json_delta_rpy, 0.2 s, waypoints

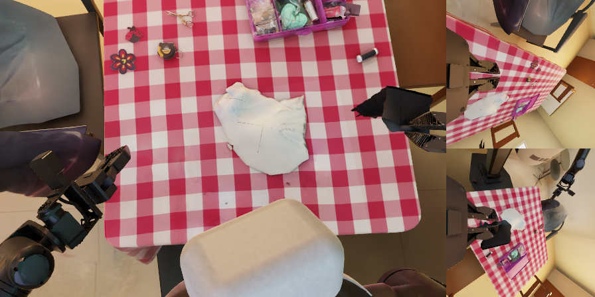R 281 -346 371, 38 52 -77, 89 -43 14, 9. L 382 233 142, 69 -39 -61, 0 -84 54, 5. Camera 143 28 1093, 21 -3 -98, -15 -99 0

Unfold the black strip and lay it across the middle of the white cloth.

{"right": {"position": {"x": 17.5, "y": -1.4, "z": 6.5}, "rotation": {"roll": 1.1, "pitch": 1.3, "yaw": -7.0}, "grip": 0.00}, "left": {"position": {"x": 0.3, "y": 0.1, "z": 0.1}}}
